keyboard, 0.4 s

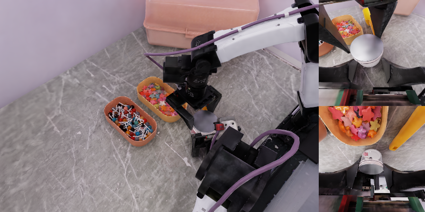R 126 680 441, -1 100 0, 77 1 64, 85. L 152 722 404, -21 19 96, 98 2 21, 85. Camera 742, 0 81 58, 100 0 0

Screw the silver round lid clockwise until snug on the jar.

R> a1 L> d2 w1 e1 l1
